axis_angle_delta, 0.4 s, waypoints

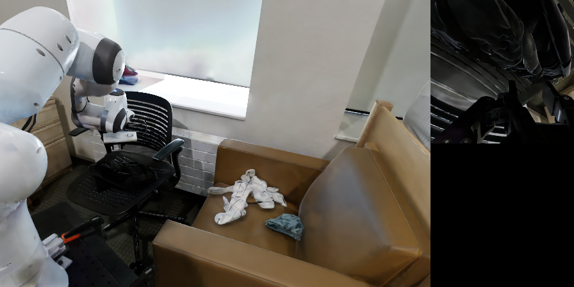R 513 541 209, 11 36 -93, -87 48 9, 36. Camera 16 -425 818, 70 52 -49, 62 -78 6

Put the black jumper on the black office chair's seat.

position: -0.7 -1.9 4.0; rotation: 0.10 0.47 -0.88 0.1; gripper: 3.6
